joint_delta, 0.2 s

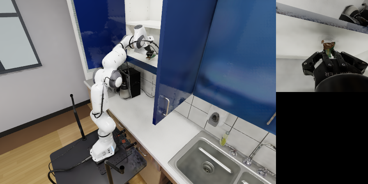R joints 4 4 14 -73 -3 111 4, 653 190 867, 54 13 -83, -20 98 2, 29. Camera -245 -722 1275, 53 65 -54, 77 -63 0

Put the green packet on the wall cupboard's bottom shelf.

R502505500490483528500471
